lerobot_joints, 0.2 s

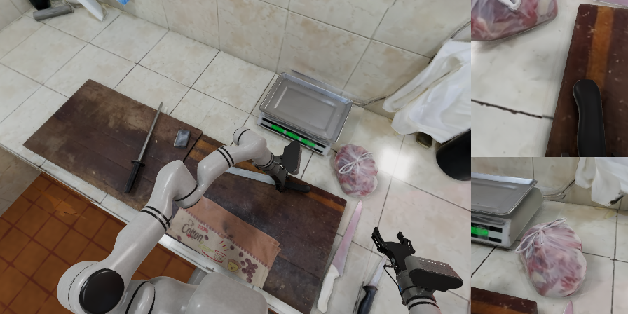R joints 8 112 -50 -114 -129 -85 152, 435 -318 175, 79 22 -57, 28 -96 2, 62. L joints -75 -106 96 29 115 70 -121, 489 6 54, 18 -42 -89, -96 -26 -7, 45. Camera 130 24 927, 38 20 -90, 47 -88 0
{"right_j1.pos": 8.0, "right_j2.pos": 111.7, "right_j3.pos": -50.5, "right_j4.pos": -114.1, "right_j5.pos": -129.2, "right_j6.pos": -85.0, "right_j7.pos": 152.0, "right_grip.pos": 100, "left_j1.pos": -75.2, "left_j2.pos": -106.3, "left_j3.pos": 96.0, "left_j4.pos": 28.6, "left_j5.pos": 115.2, "left_j6.pos": 69.7, "left_j7.pos": -121.3, "left_grip.pos": 72}

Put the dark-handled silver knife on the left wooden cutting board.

{"right_j1.pos": 8.0, "right_j2.pos": 111.7, "right_j3.pos": -50.5, "right_j4.pos": -114.1, "right_j5.pos": -129.2, "right_j6.pos": -85.0, "right_j7.pos": 152.0, "right_grip.pos": 100, "left_j1.pos": -76.2, "left_j2.pos": -106.6, "left_j3.pos": 97.5, "left_j4.pos": 30.3, "left_j5.pos": 116.5, "left_j6.pos": 71.9, "left_j7.pos": -123.9, "left_grip.pos": 58}
